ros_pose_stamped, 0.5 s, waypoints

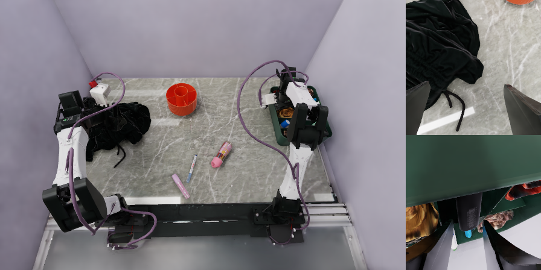R 520 -444 80, 32 -27 -91, 94 19 27, 36. L 332 335 217, 73 -33 -60, -32 -94 12, 86. Camera -175 11 956, 50 -2 -86, -1 -100 2
right_pose: {position: {x: 0.5201, y: -0.4436, z: 0.0798}, orientation: {x: 0.637, y: 0.741, z: 0.002, w: 0.212}}
right_gripper: {position: 0.0363}
left_pose: {position: {x: 0.3315, y: 0.3346, z: 0.2170}, orientation: {x: 0.886, y: -0.120, z: 0.430, w: 0.128}}
left_gripper: {position: 0.0862}

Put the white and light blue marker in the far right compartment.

right_pose: {position: {x: 0.4860, y: -0.3920, z: 0.1181}, orientation: {x: 0.719, y: 0.674, z: -0.004, w: 0.172}}
right_gripper: {position: 0.0367}
left_pose: {position: {x: 0.3317, y: 0.3345, z: 0.2170}, orientation: {x: 0.885, y: -0.121, z: 0.430, w: 0.128}}
